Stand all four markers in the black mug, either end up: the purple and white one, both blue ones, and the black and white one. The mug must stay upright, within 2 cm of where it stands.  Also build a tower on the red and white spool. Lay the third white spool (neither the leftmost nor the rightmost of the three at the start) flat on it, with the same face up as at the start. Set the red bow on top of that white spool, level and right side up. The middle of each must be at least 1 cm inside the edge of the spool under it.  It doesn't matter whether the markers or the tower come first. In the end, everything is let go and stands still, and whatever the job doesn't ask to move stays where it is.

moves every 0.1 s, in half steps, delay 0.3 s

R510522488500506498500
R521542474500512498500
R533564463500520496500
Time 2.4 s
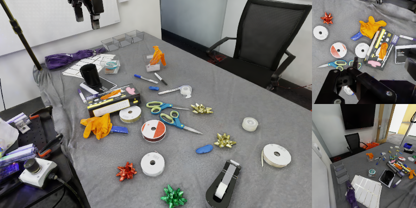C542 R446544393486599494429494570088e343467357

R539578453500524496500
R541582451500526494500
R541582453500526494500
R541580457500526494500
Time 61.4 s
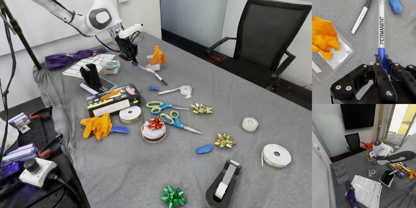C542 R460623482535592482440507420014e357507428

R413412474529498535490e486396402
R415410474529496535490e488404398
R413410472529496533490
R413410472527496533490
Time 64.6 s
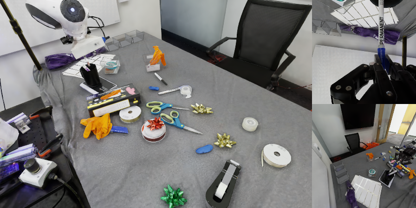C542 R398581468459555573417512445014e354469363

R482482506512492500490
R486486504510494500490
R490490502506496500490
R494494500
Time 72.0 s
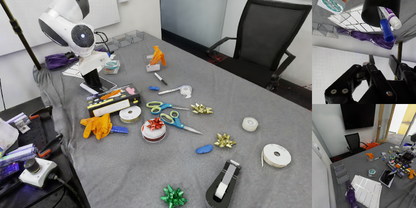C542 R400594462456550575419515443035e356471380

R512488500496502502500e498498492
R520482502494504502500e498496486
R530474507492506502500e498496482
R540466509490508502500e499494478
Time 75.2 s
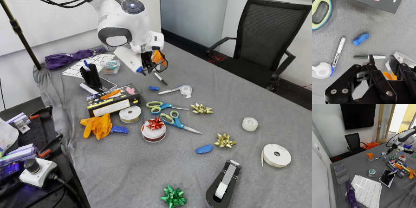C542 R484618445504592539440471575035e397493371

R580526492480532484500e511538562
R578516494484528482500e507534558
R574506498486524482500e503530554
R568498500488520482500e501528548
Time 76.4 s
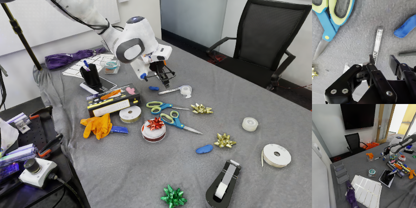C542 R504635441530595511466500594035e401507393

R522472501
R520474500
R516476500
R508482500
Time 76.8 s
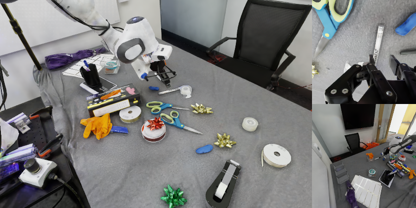C542 R505634441531594511467500594035e401508393

R500488500
R496494498
R494496498
R494496498
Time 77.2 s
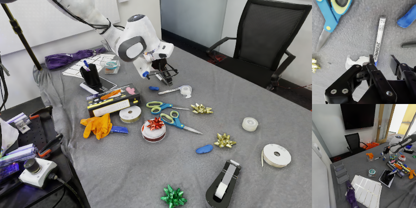C542 R508632442533594511468500595035e401508393

R494496498
R492498498
R492500498
R492502496
R492502498
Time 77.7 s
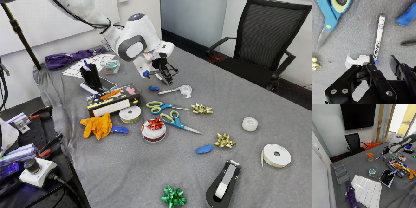C542 R508631442534593512468500595035e401508393

R494500498
hold
hold
hold
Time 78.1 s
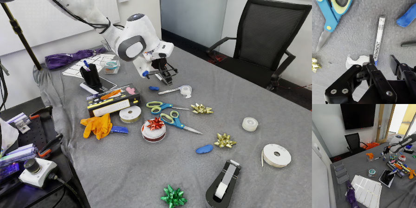C542 R508632441533594511468500595035e400507393

hold
hold
hold
R506518502500500500500
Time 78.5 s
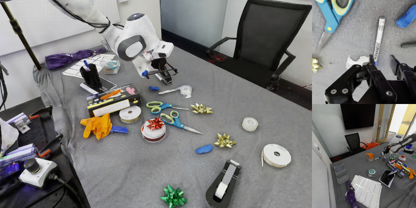C542 R507631441533594511468500595035e400507393

R512536504500502500500
R514552504500504500494
R518560506500504500494
R524554509500504498495
R526548511
R526542511
R526536511502502494500
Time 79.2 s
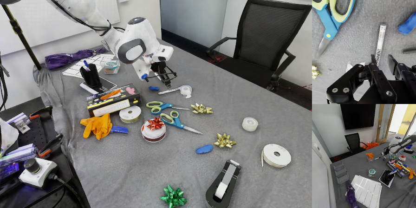C542 R506637440530595510469500595029e401509394

R526534511502502494500
R526526511502502492500
R526524511502502492500
R524524511502502492500
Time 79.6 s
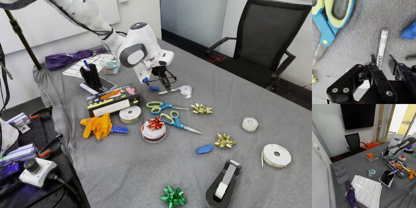C542 R506641440529595510469500595029e403512395

R522524509502502492500
R520524508502502492500
R520522508502502492500
R522518509502502492500
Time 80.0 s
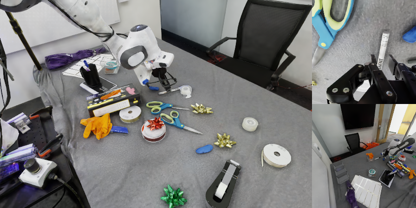C542 R506643440529595509469500595029e403514395

R522514509502502492500
R522512509502502492500
R522512509502502492500
R522512509502502492500
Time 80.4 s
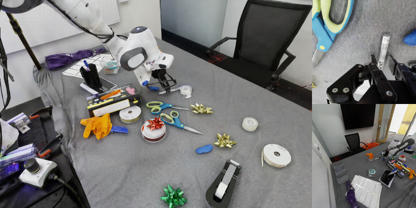C542 R505645440529595509469500595029e404515395

R520512506502502494500
R516510504
R510504502
R500500500
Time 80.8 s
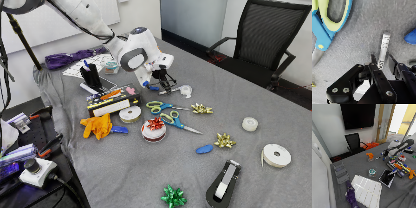C542 R507645441531594510470500595029e404516396

R500500500
hold
hold
R498500500500500500470
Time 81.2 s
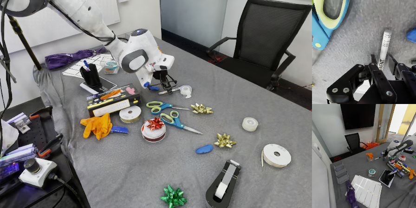C542 R508646441532594510470500595029e404517396

R498500498500500500470
R498500498500500502473
R496502500500500502482
R496500500500500502489
R496502500500500502489
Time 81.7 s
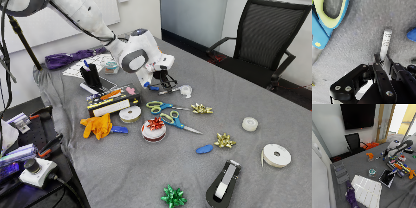C542 R508646441533594510470500595011e404517396

R496502500500500502489
R496500500
R496500500
R496502500
R496500500
R496474500
R496448500
R496420500
R496396498
R490382496
R484380494
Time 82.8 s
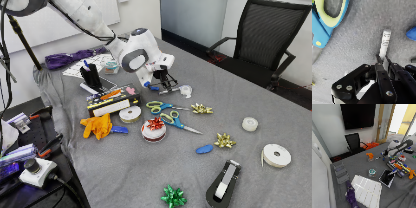C542 R509643442533594510470500595011e404515396

R480382492
R478386489
R476390489
R474392489
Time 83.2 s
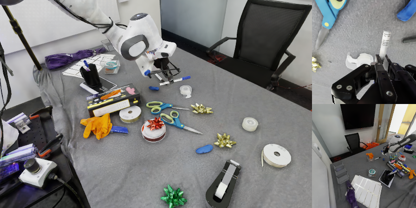C542 R510628443533594511471499596011e400507394

R458396493496498510490
R444402497492498514490
R424414502489498522490
R412424506489498526490
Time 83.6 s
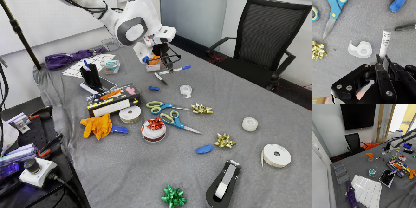C542 R509613443532594511471499596011e395499391

R406436508487498530490
R406442508487500532490
R408444510487502532490
R412444512487502530490
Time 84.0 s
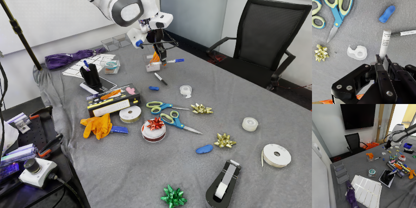C542 R498603445519598505470501595011e390493390

R416444514487502530490
R418444514487502530490
R418444514489502530490
R420444514489502530490
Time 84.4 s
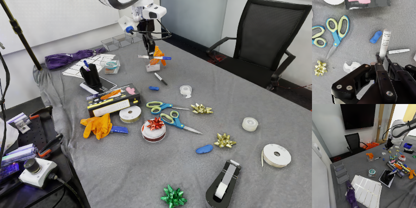C542 R484597447501600498470502595011e386489390

R420444514487502532490
R422444514487502532490
R424444516487502530490
R428448518487502530490
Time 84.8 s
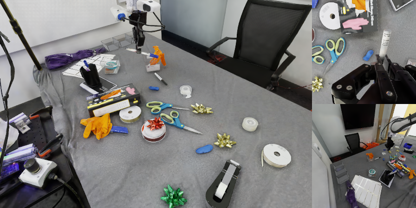C542 R470591449484598492469503595011e384489391

R428454520487504530490
R429458522487504530490
R429462522485504530490
R429464522485502532490
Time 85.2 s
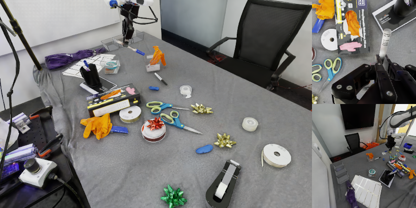C542 R456583452467593486468503595011e384489393

R427468522485502532490
R427472524485504532490
R427478524485504532490
R425482524483504534490
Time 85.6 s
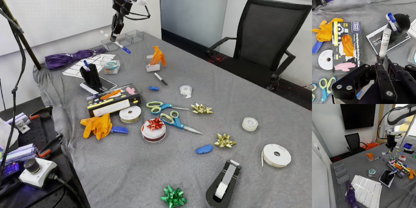C542 R442577455451585479467504594011e385492396

R423490524483504534490
R423496524483504534490
R425506524483504532490
R425514524483504532490
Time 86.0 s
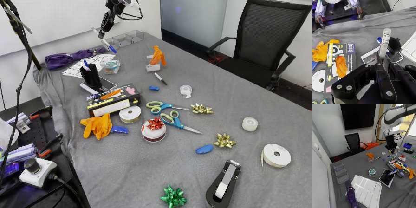C542 R428574458436573474467505594011e387497400

R427524522485504530490
R430530520485502530490
R454522515488502520490
R458520511488502518490
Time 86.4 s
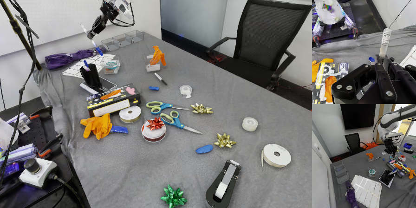C542 R414577461424558469466505594011e389502403

R462516511490504516490
R464512511490504516490
R472510509492504512490
R476510507492504510490
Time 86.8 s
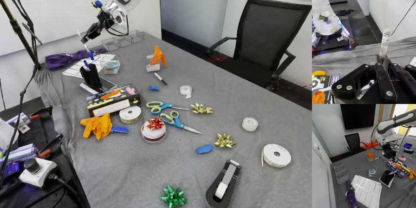C542 R405581463418547466465506593011e391507406

R480508506492502508490
R482504504492502508490
R484504504492502506490
R486504504492504506490
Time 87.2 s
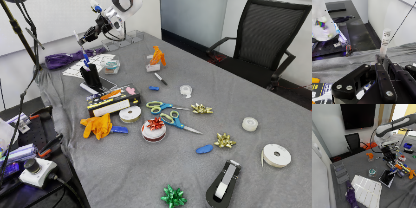C542 R401584465415540466465505593011e392509408

R486504504494504504490
R486504504494502504490
R488502502494502504490
R492500500494502502490
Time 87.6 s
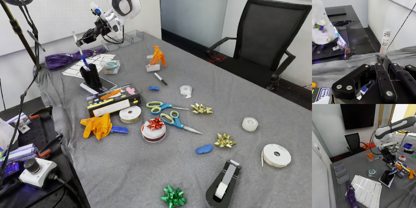C542 R398585466414536465464506593011e392511409

R496498500494502500490
R500496500494504500490
R500494500
R502494498
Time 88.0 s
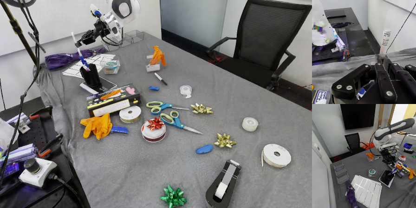C542 R396586466413534464464506593011e392512409

R502496498
R504496498
R504496498
R502496498
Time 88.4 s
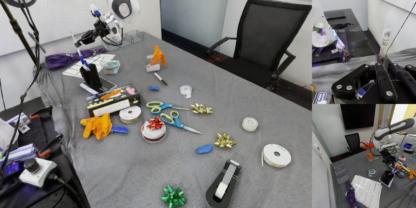C542 R396586466413534465465507593011e392512409

hold
hold
hold
hold
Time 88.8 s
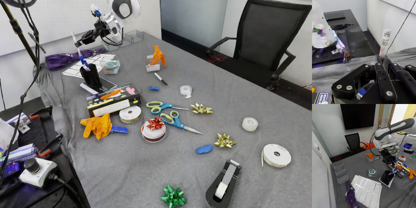C542 R397586466412533465466508594011e393513409

R500512500
R500526500
R498540500
R498554502
R498566502
R500574504
R500576502
R500576502504496496490
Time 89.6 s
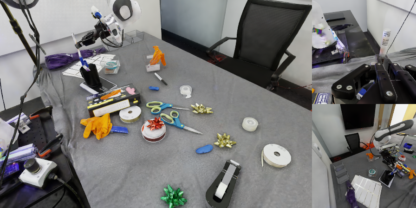C542 R396589466412532465466509594011e393514410

R502560500506496496490
R502556500506494494490
R504552498506494494490
R504552498506494494490
